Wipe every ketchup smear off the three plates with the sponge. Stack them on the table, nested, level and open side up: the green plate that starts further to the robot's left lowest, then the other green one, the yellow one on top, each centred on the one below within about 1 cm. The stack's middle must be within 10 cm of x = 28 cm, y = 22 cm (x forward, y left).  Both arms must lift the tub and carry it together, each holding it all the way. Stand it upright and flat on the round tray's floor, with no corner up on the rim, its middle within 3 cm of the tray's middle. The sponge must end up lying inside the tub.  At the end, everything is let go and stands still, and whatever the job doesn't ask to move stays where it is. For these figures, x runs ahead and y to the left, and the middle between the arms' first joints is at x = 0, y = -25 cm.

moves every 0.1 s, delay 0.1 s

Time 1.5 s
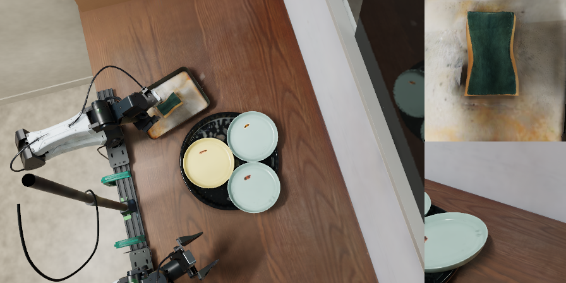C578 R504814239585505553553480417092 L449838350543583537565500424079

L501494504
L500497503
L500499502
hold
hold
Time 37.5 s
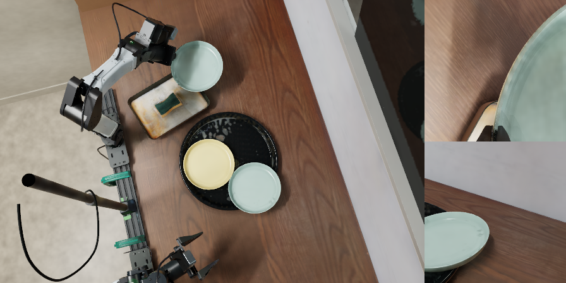C578 R504814239585506553553480417092 L462833402542585531589468467002

L432519534494474502498
L439527531494477501498
L446530531495479501498
L461544517494485501498
L472560501491489502498
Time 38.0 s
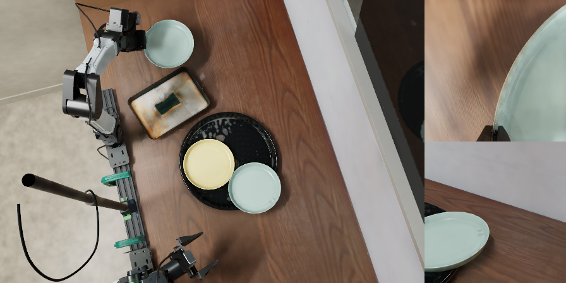C578 R504814239585506553553480417092 L437841417530587539595468499002

L486562490491494502498
L494559483491497502498
L498542487495499501498
L498533489496499501498
L498528489496499501498
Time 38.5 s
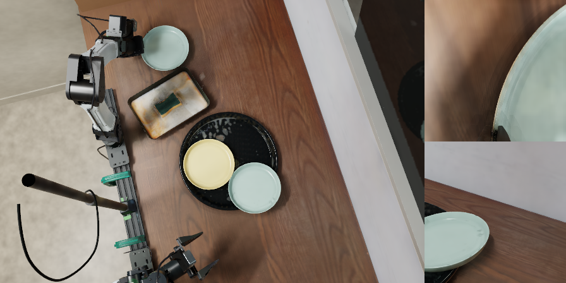C578 R504814239585506553553480417092 L435857417529589536595468504002

L498527489496499501498
L499514496499499501498
L500501504502499501498
L499501502
L499501502
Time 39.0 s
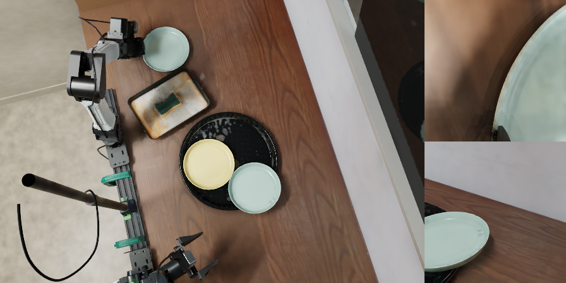C578 R504814239585506553553480417092 L435860417529588537594467503002

L499501502
L499501502
L499501501
L499501502
L499502501
L499502500
L499502499
L499502498
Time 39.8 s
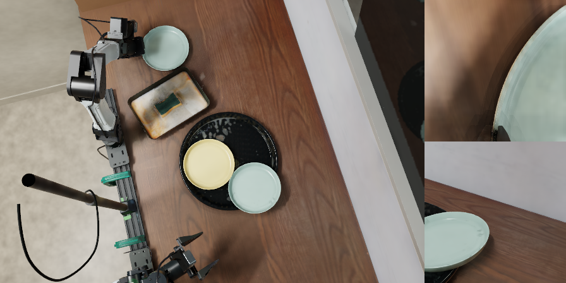C578 R504814239585506553553480417092 L434860418528588538595468504002

L499502498
L499502498
L500502498
L500502498500500500519
L499502498500500500519
L499503497499500500513
L500503496
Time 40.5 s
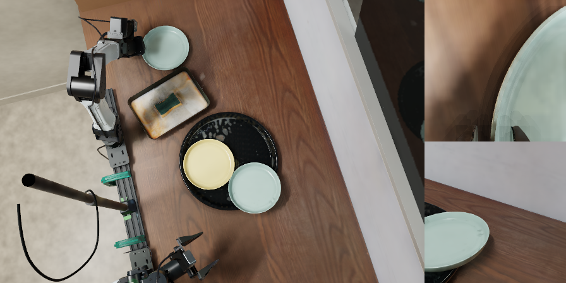C578 R504814239585506553553480417092 L434860419528588539595468504020

L500503496
L500503497
L501479505502500500500
L502456514506500499500
L505438509505502499500
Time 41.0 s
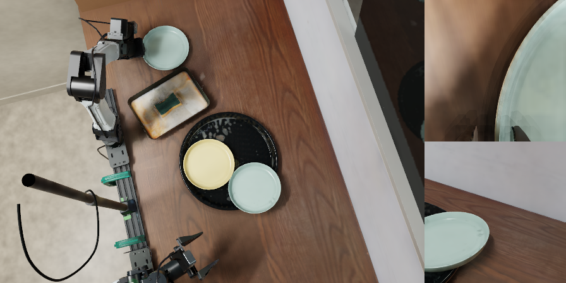C578 R504814239585506553553480417092 L434860416528589536595468505020

L508427505505503499500
L525439484504511498500
L542452469505518496500
L555467454504525495505
L558478445503527494505
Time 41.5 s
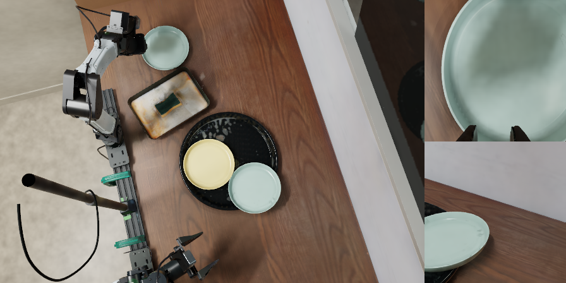C578 R504814239585506553553480417092 L444838408533588533594468492022

L559489437500529494505
L558492435499529494500
L558491435499528493500
L557490434499528493500
L556491434498527493505
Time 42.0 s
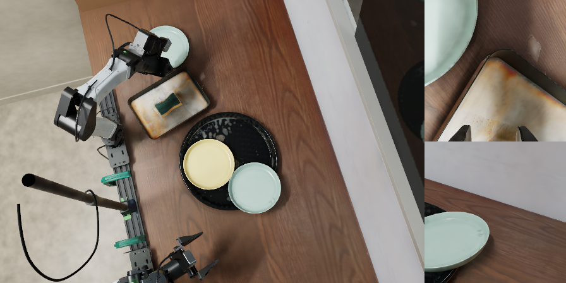C578 R504814239585506553553480417092 L468836382548586517582463456027

L555492435498526493505
L555493435497525493500
L555494435497525493500
L555497435496524494500
L555498436496524495500
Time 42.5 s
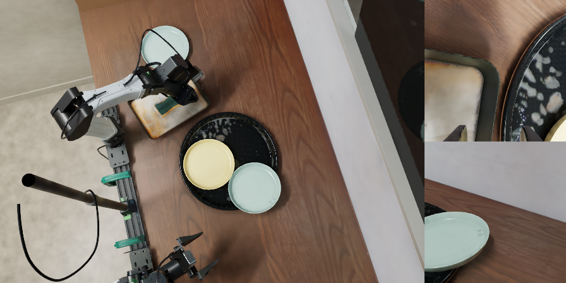C578 R504814239585506553553480417092 L491836355556583496556458429031

L558495438497524494500
L561492439498525492500
L559494439497525492500
L557496439497525493500
L551496445497523494500
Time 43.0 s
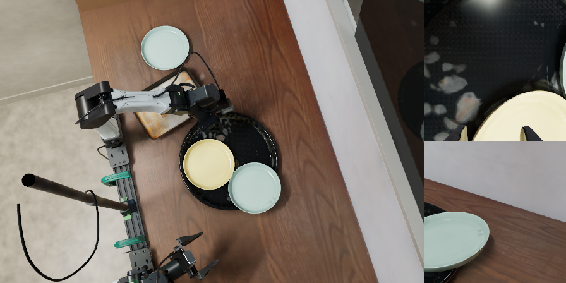C578 R504814239585506553553480417092 L513839331554580475528455416031

L546494450498522493500
L536492462499517493500
L529491470499514493500
L519491481499510495500
L513490488499507495500
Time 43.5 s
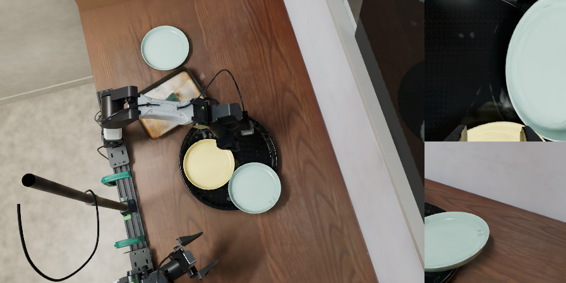C578 R504814239585506553553480417092 L524841318551579465511453412031

L509490492499505496500
L508491493498504496500
L508491493498504496500
L508491493498504496500
L507492494499504497500
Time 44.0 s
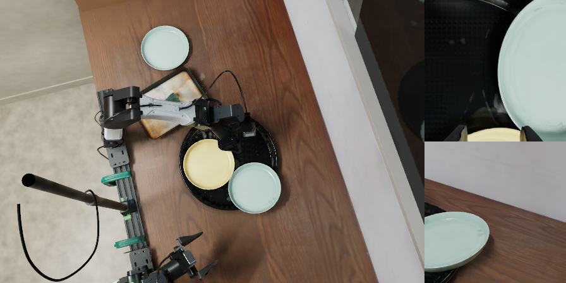C578 R504814239585506553553480417092 L526840317551577462508452412031

L504495496499503498500
L502498498
hold
hold
hold
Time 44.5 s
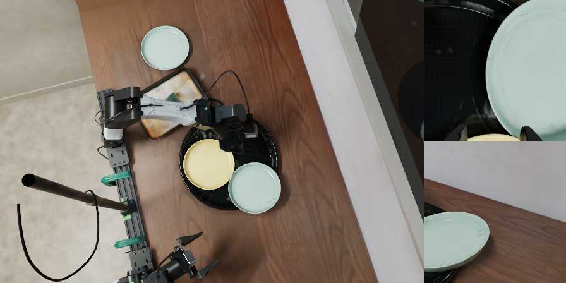C578 R504814239585506553553480417092 L527838315552576460504451413031

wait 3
L504510496
L509518491
L516532484
L520542480500498503500
L519542483500497503500
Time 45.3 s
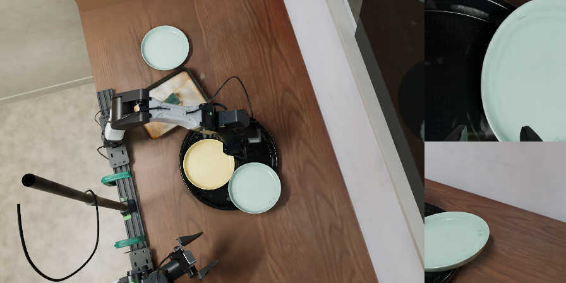C578 R504814239585506553553480417092 L533847310552575458501451413031

L517538488500496503500
L513528494501495502500
L512520497501496501500
L507511499501496500500
L505505501501496500500
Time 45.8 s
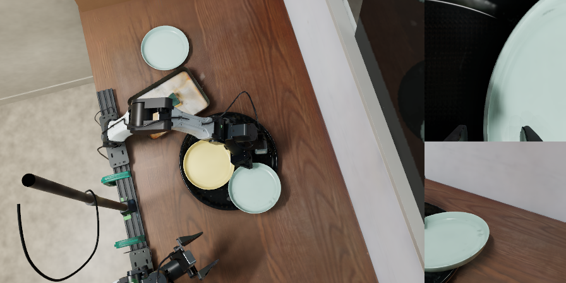C578 R504814239585506553553480417092 L537859306550576458502450413031

L502502502501497500500
L501502503501497501500
L501502503501497500500
L501502503501497500500
L500502502
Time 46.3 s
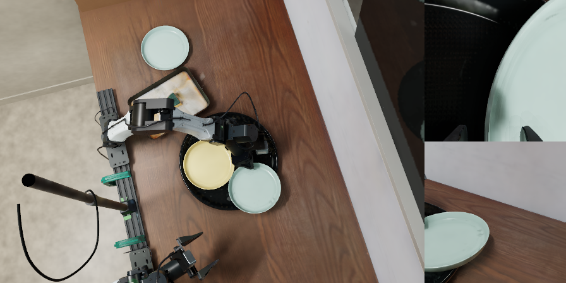C578 R504814239585506553553480417092 L538858306552575459503451413031

L499503502
L498503501
L498502500
L498502500
L498502500
